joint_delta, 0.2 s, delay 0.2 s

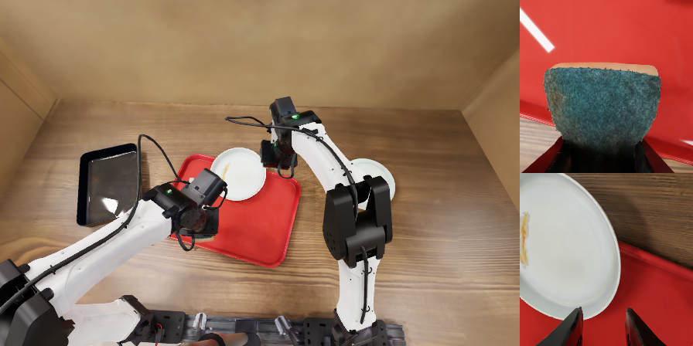R joints 20 123 105 -58 -13 18, 432 -49 108, 14 30 -94, 8 -95 -29, 27. L joints -34 83 56 -55 -8 -35, 239 117 107, 20 1 -98, 6 -100 0, 39. Camera 20 -43 797, 49 3 -87, 4 -100 -1

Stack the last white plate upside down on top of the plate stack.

R495515495502498495499 L500500500500500500498
